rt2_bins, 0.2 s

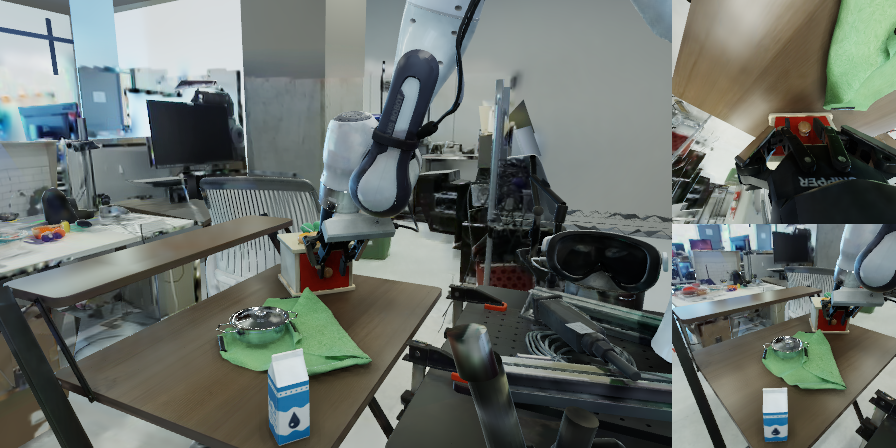R 620 -90 59, 26 -23 -94, 65 76 -1, 46. Camera 165 683 356, 49 -85 -21, -87 -50 0

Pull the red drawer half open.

0 128 128 129 128 128 128 132
